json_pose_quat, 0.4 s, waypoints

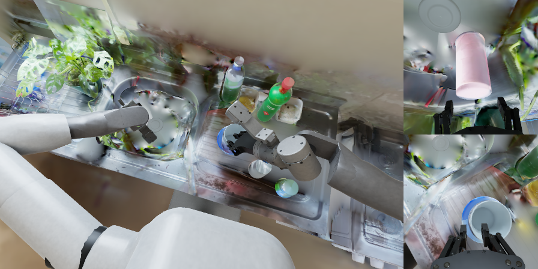R 341 -10 323, 29 47 -84, 87 -49 3, 24. L 391 427 167, 30 47 -83, -85 53 0, 71. Camera 141 38 923, 30 8 -95, 27 -96 0
{"right": {"position": [0.341, -0.010, 0.323], "rotation": [0.133, -0.824, -0.489, -0.254], "gripper": 0.024}, "left": {"position": [0.391, 0.427, 0.167], "rotation": [0.256, -0.463, 0.837, 0.141], "gripper": 0.071}}

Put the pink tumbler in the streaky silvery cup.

{"right": {"position": [0.340, -0.010, 0.323]}, "left": {"position": [0.408, 0.453, 0.120], "rotation": [0.258, -0.462, 0.836, 0.145], "gripper": 0.072}}
